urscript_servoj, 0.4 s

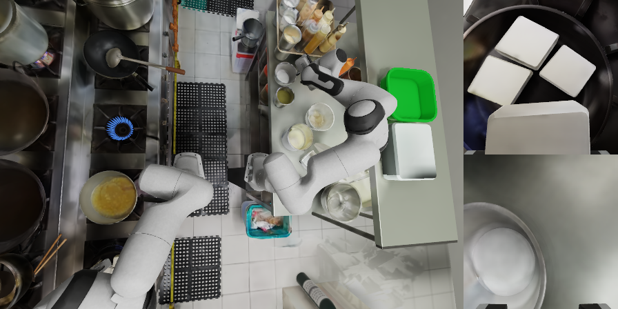R joints -61 -54 -140 -99 -34 145 87, 619 -473 137, 17 14 -98, -75 -62 -21, 41. L joints -18 47 -26 -110 37 148 -55, -417 642 94, 0 0 -100, -50 87 0, 50. Camera 54 105 1045, 9 -15 -98, -1 -99 15
servoj([-1.0691, -0.9484, -2.4502, -1.7293, -0.6006, 2.5235, 1.5241]) # right
rq_move(123) # right
servoj([-0.3204, 0.8176, -0.4601, -1.9143, 0.6534, 2.5793, -0.9627]) # left
rq_move(90) # left

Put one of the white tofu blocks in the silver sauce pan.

rq_move(124) # right
servoj([-0.3208, 0.8002, -0.4642, -1.9465, 0.6627, 2.5890, -0.9607]) # left
rq_move(87) # left
